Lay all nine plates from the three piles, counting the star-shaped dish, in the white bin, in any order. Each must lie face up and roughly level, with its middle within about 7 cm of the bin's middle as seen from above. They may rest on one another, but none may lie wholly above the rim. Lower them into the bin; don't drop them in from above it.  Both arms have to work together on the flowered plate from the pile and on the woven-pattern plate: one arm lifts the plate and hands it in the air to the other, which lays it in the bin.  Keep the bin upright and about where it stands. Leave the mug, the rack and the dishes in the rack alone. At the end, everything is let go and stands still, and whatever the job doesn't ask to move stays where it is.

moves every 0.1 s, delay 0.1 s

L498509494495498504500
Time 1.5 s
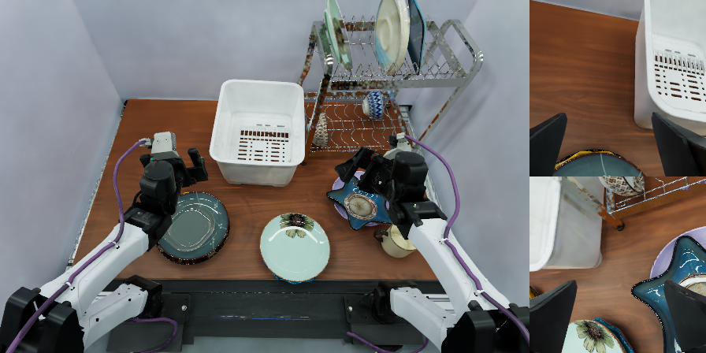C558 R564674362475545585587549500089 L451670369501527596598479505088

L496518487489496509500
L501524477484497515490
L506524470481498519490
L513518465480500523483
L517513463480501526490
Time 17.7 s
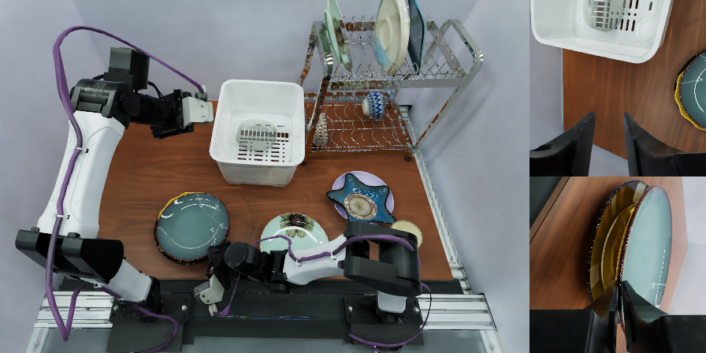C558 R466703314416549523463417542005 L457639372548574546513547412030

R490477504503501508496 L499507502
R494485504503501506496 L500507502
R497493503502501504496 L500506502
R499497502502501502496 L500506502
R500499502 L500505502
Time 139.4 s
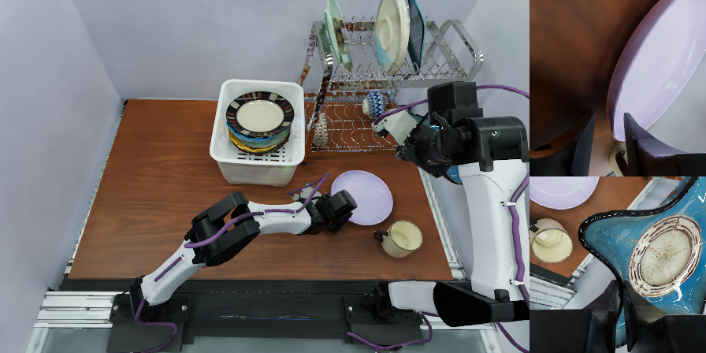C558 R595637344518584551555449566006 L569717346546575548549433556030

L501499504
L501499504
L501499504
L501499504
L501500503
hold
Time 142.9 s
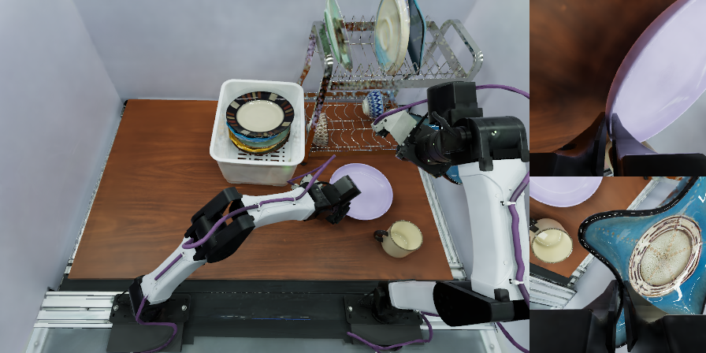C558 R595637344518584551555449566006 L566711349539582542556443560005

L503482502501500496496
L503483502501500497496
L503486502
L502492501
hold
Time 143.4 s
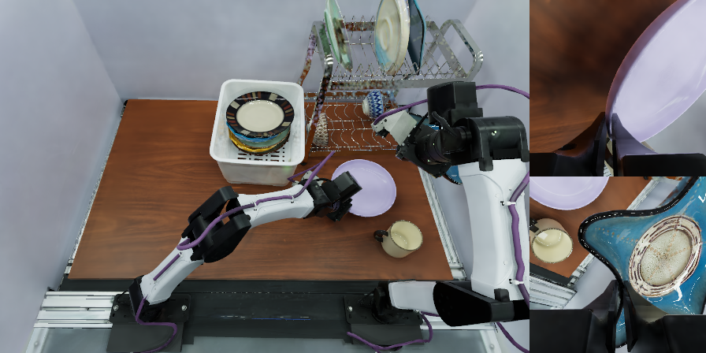C558 R595637344518584551555449566006 L567707349542580542554441560005

L498506499
L498507499
L498507499
L498507499
L499507499
L499506499
L499506499
L499506499
L499506499
L499506499
L499506499
L499506499
L499506499
L487497498502494506496
L475488496505488511496
L463468490508485513496
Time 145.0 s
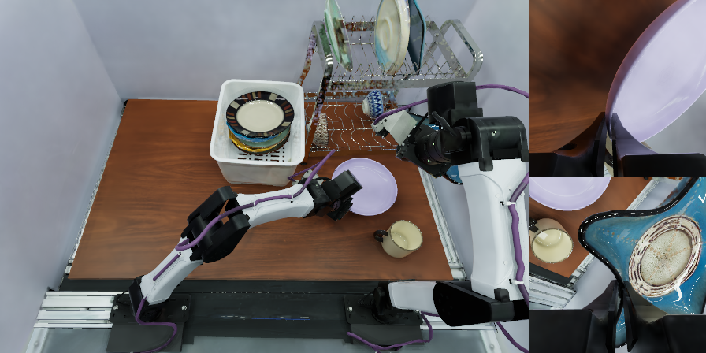C558 R595637344518584551555449566006 L566706349541581543553441561005

L457444483512485513496
L452421479512488510496
L448410481511490508496
L438417487507491508496
L429434491502492511496
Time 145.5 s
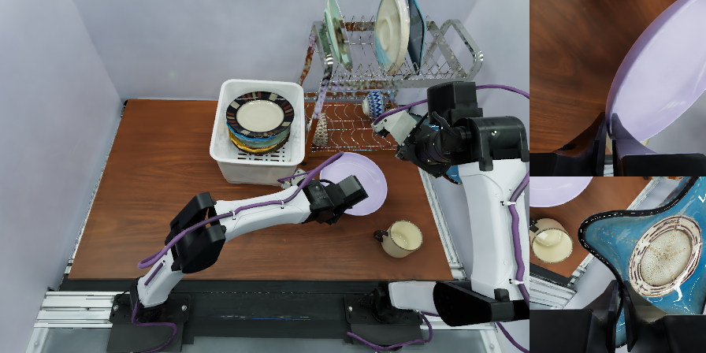C558 R595637344518584551555449566006 L554687342526581553553442562005

L422450495497493512496
L418458497493494512496
L414463506490492510496
L413466508487492508496
L417475518487489507496
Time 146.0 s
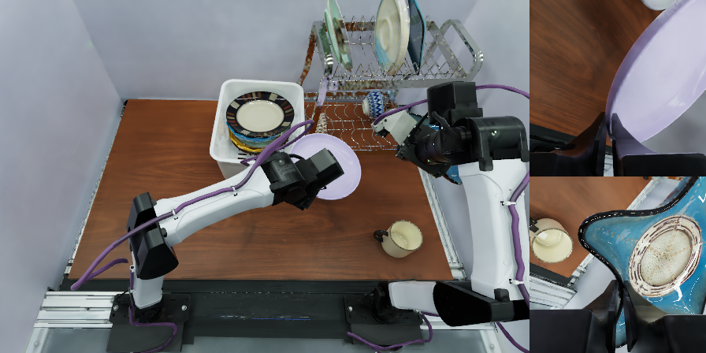C558 R595637344518584551555449566006 L529666343516584551550448570005

L423481526488488506496
L436488540491487504496
L448493551494487502496
L464499560497489499496
L477508567499491499496
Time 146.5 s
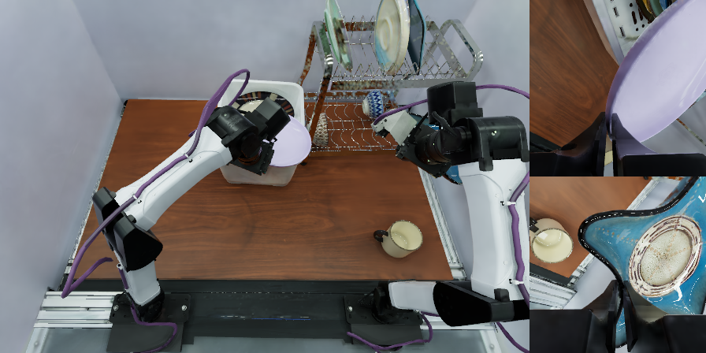C558 R595637344518584551555449566006 L502658360504589545532456584005

L490518572499496498496
L498520575501499495496
L505516574504503492496
L508511570506505490496
L509510556506507490496
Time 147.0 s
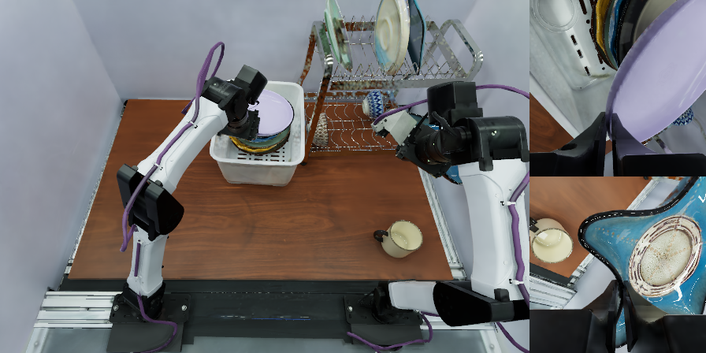C558 R595637344518584551555449566006 L496665388504589545521456587005

L509511543505508491496
L508521526500507495496
L509527516496506498496
L509531511495505499496
L508531508495504500496
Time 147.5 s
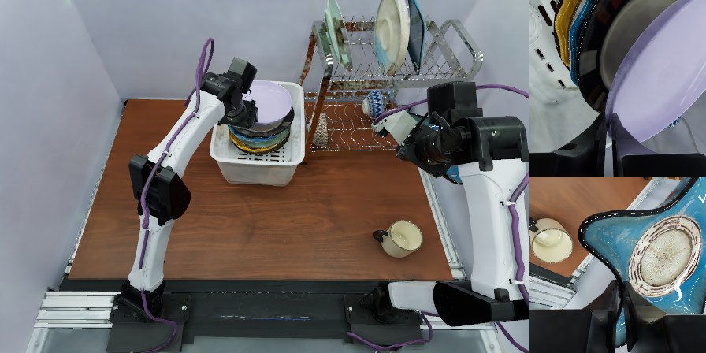C558 R595637344518584551555449566006 L496670400511588546520453586005

L505525504496503500496
L503519504497502500496
L502519503498502501496
L500522501497502501496
L500520501497502501496
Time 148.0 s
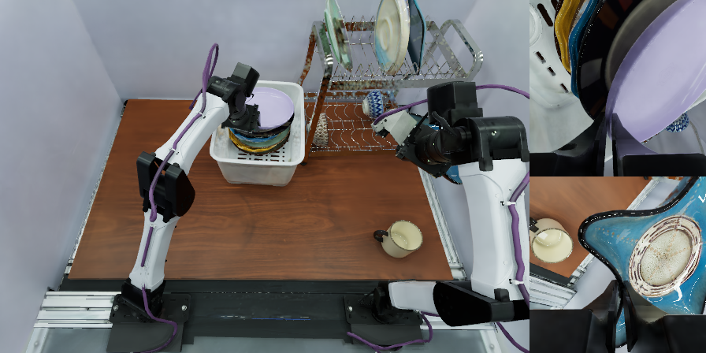C558 R595637344518584551555449566006 L498677402512590541521457588005

L501515501498502501496
L501508503500502500526
L501508502499502501526
L501508501499502501523
L500509499498502501500
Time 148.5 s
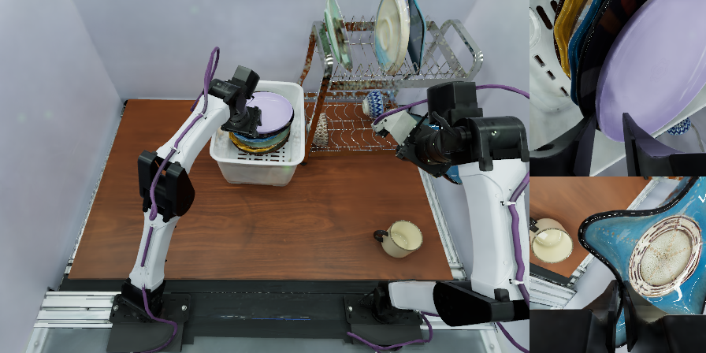C558 R595637344518584551555449566006 L498679402513590541521457588028

L499510497497502502500
L499510497497502502500
L499510497497501502500
L499508498
L499506499499500501500
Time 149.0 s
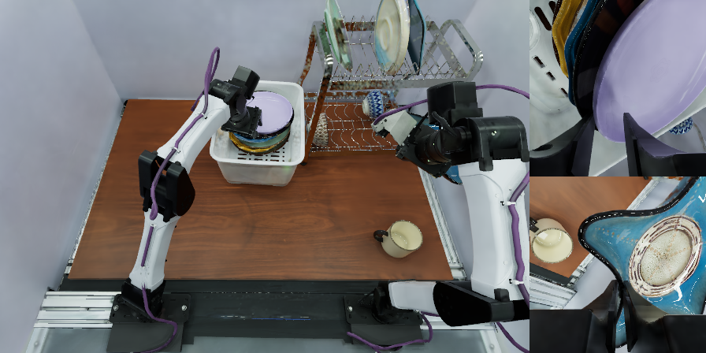C558 R595637344518584551555449566006 L498680403513590541522457587030

L499502499
hold
hold
L499498499
hold
L499498500
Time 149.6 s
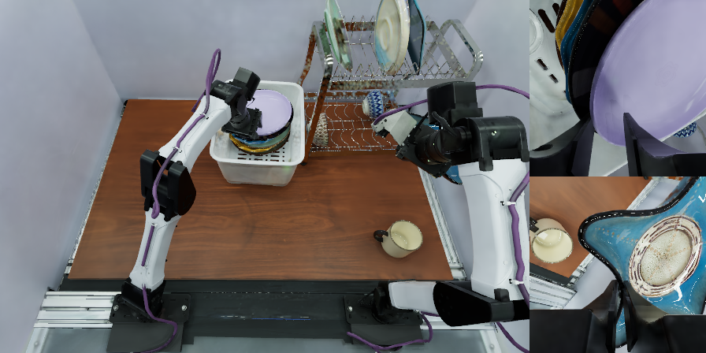C558 R595637344518584551555449566006 L498682402512591540523458588030

L499497500
L499496500
L499496500
L499496500
L499495500
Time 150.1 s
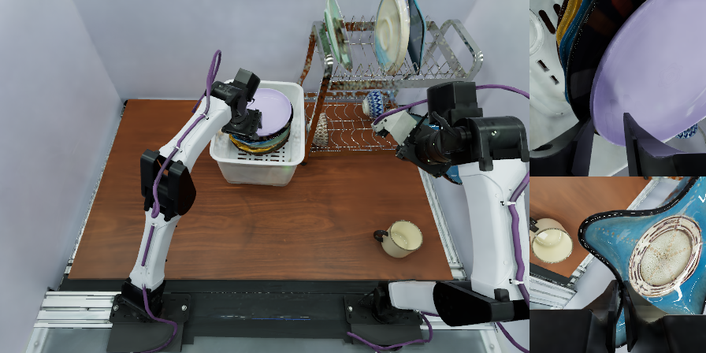C558 R595637344518584551555449566006 L498683402512591539523459588030

L499495500
L499495499
L499496499
L500497499
L500497499
L500497500
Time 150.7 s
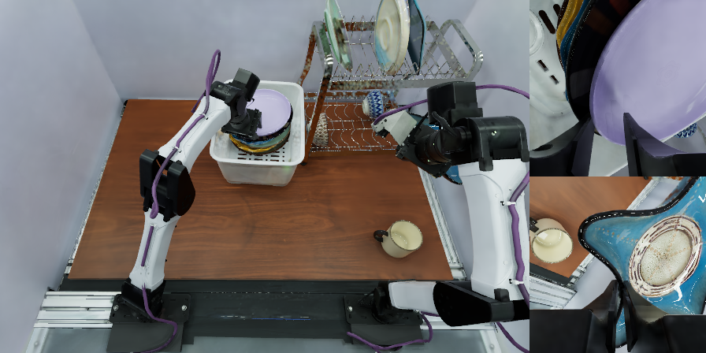C558 R595637344518584551556449566006 L498682402512591540523458588030

L500497500
L500497500
L500497500
L500497500
L500497500
L500498500
L499497500
L499498500
L500498501
L498491494498500501500
L495484488497500501500
L496477488
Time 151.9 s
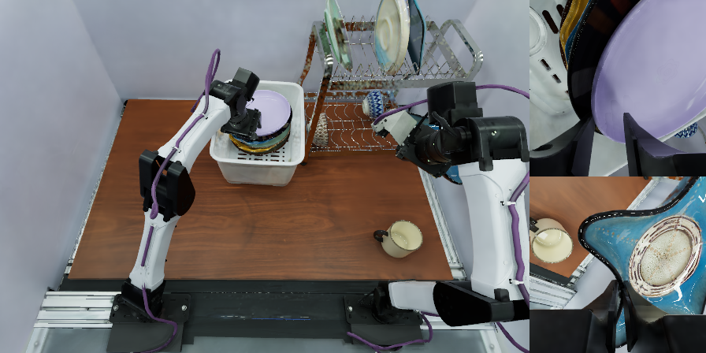C558 R595637344518584551556449566006 L497680401512591539523459588030

L497477489
L499476492500499500500
L501481495500499499500
R487503496497495502495 L499497490497499500500
R475506492494491504495 L498498485495499499500
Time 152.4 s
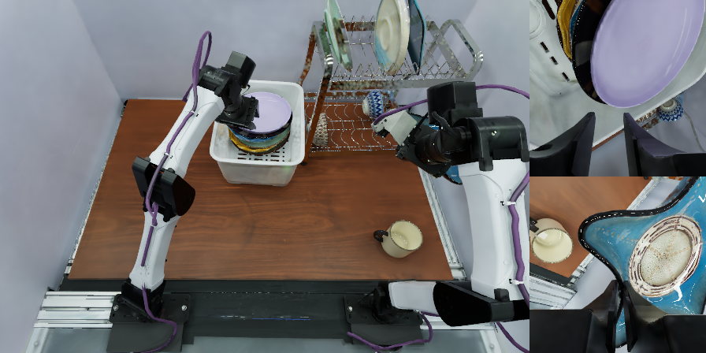C558 R595637344518584551555449566006 L496666399513589543522455587030

R452508488491482505495 L496500482495498499500
R434510486490475507495 L494494479496498498500
R421510487490470508495 L490489478498497497500
R417508489491469508495 L488486481500497496500
R415507493493470508495 L484489486500497496500
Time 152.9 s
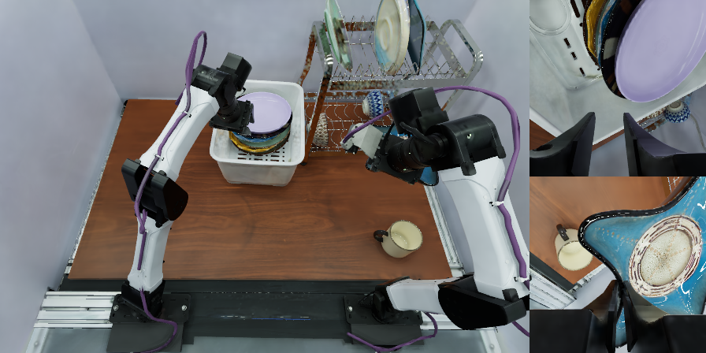C558 R576641340501589545536458583006 L492664391511592538521461590030

R414506496494470508495 L483492491501497496500
R412506502496471508495 L479496497501496496500
R410505508499473509495 L477499499501496497500
R409504517503474511495 L478499500501497497500
R408504523505475511495 L478499500502497497500
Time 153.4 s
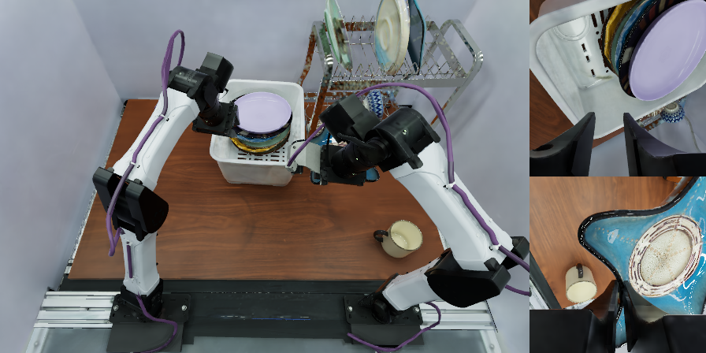C558 R544646340481593533504467594006 L482659385509592539515461591030

R411505533508477512495 L474501496502497497500
R413504541510478512495 L469503491502497498500
R420505553512482513495 L463505484502497499500
R427503562514484514495 L460506479503497499500
R439500572516488515495 L464509479503497499500
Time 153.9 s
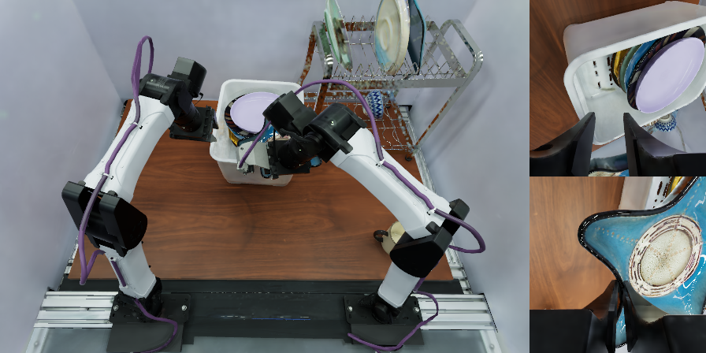C558 R516654353468590531484463592006 L467658379505592539508460591030

R448496579517491516495 L469510482503497499500
R464492587518496516495 L480511491503499499500
R473490592519498516495 L488513497502500499500
R481488586519499516495 L496513503
R485486580518499516495 L501512506
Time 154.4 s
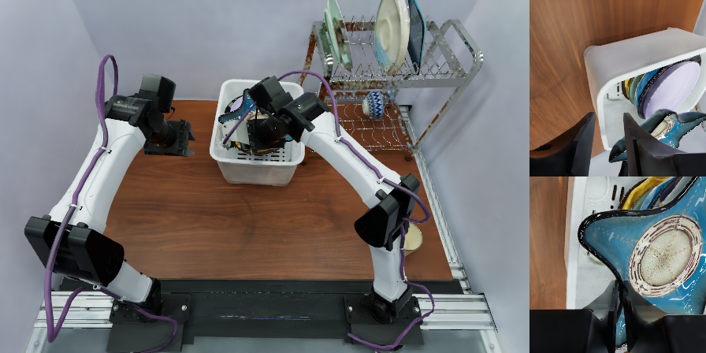C558 R504663381460583540485451586006 L454659370502591542502458591030

R488488562514498514495 L504510508
R490490548511497513495 L504510508
R488498528505496510495 L504510507
R487506514500495507495 L504510506
R484509508497495506495 L504509505
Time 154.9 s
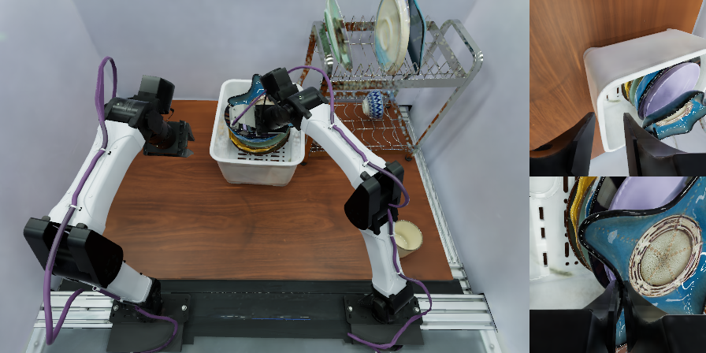C558 R508670399460579546492447584006 L454660371502590543503457590030

R482511507496495506495 L503506505
R483505506497495507495 L503504504
R486506501497495506495 L501504502
R489507497496495505495 L501505501
R491509496496496504495 L500505500
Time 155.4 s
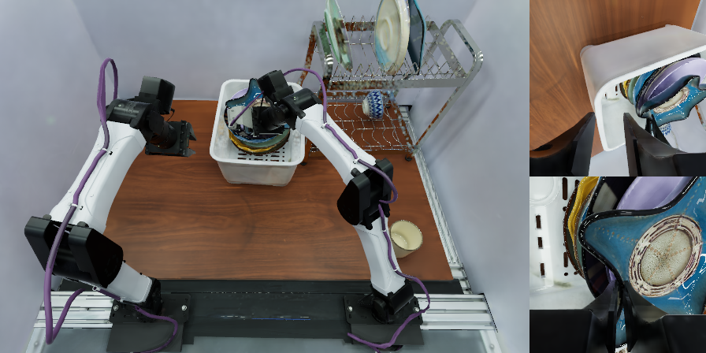C558 R505675402458580544492449585006 L455660372504590544503456590030

R491509496496496504495 L500504500
R491509496496496504495 L500503500
R491509496496496504525
R491509496496496504525
R492509496496496504522
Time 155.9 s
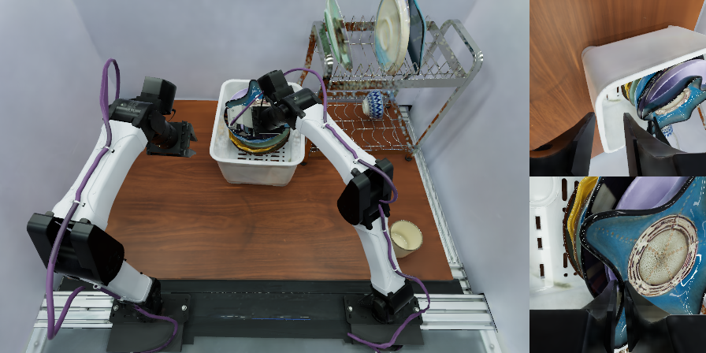C558 R504675403457578544492448585018 L455662372504590543504457590030

R497513491494497501500
R500514492494498499500
R503512494496499498500
R503509495497500498500
R507518495495502495500
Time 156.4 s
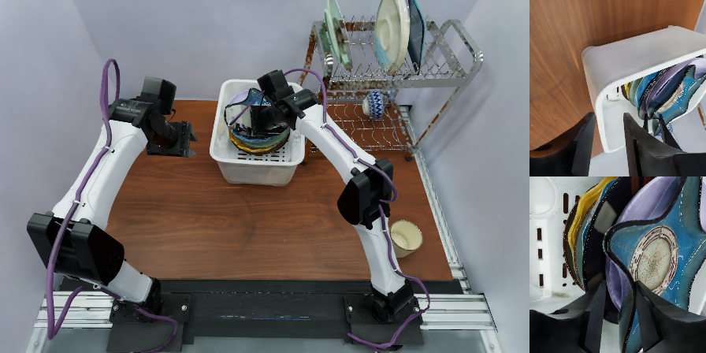C558 R502675403452577542491448585030 L455662372504590543504457590030

R511525494494503492500
R511524494494503492500
R511523494494503493500
R511521494494503493500
R510519494494503494500
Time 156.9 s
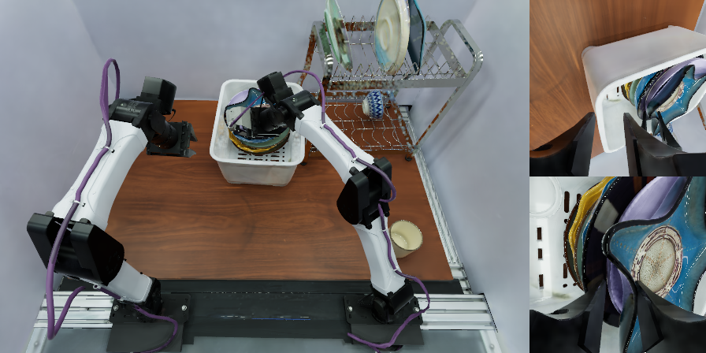C558 R502677403453578541490449585030 L455662372504590543504457590030

R510517494495503494500
R510517494495503494500
R509515494495503494500
R508513494496503495500
R506510494496502496500
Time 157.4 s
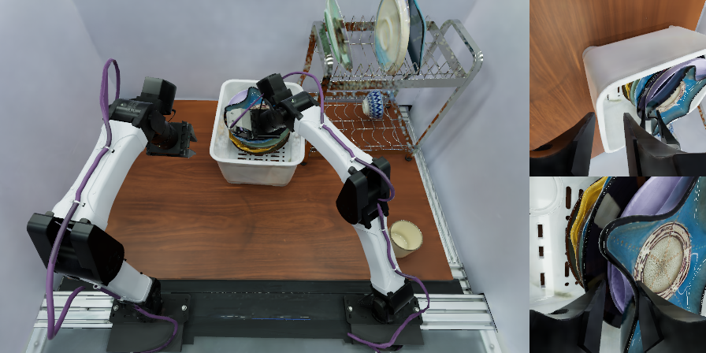C558 R503679403455579541490450586030 L455662372504591542504458590030

R505507495497501497500
R504506495497501498500
R504506495497501498500
R504506495497501498500
R508499490495501497500
R511493485494501496500
R511483483494501496500
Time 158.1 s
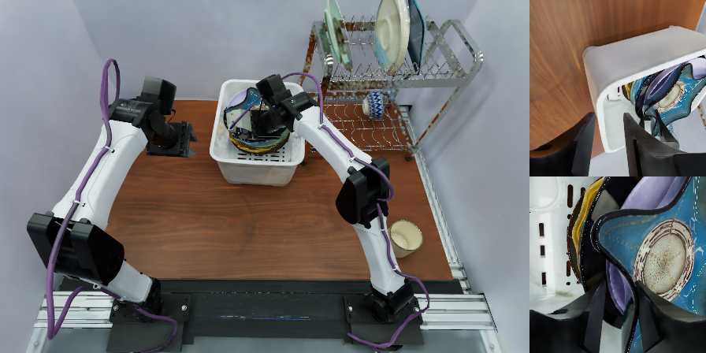C558 R504680402456580540490451587031 L455662372504591542504458590030

R509474485496501497500
R506469489
R504465493501500501500
R504478493500500501500
R503490492498499500500
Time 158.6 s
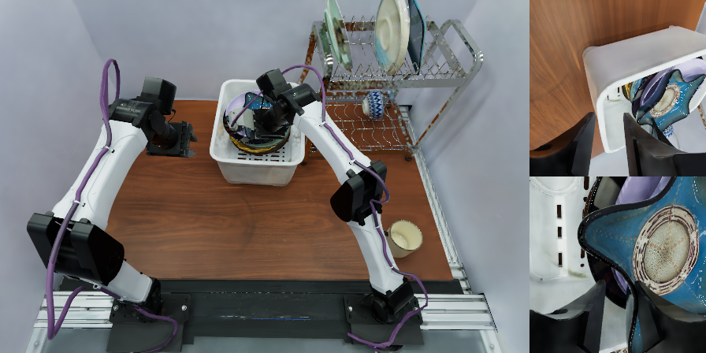C558 R508677398463586535489459591031 L455662372504591542504458590030

R503500492496499499500
R504507489494499497500
R509500486494500498500
R514494482494501498500
R518483480495502500505
